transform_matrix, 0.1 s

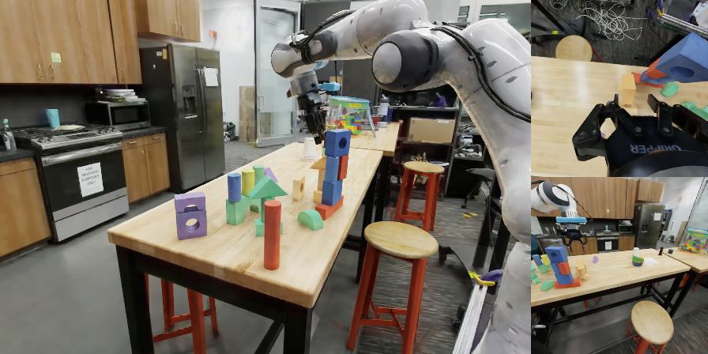R 586 -326 214, -33 -12 -94, -33 94 0, 67. Camera 88 582 399, 60 -74 -30, -77 -63 1
matrix: -0.886 -0.329 -0.328 0.586 -0.308 0.944 -0.115 -0.326 0.347 -0.001 -0.938 0.214; gripper: 0.067

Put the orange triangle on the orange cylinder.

matrix: -0.888 -0.329 -0.322 0.586 -0.308 0.944 -0.117 -0.325 0.343 -0.004 -0.939 0.218; gripper: 0.066
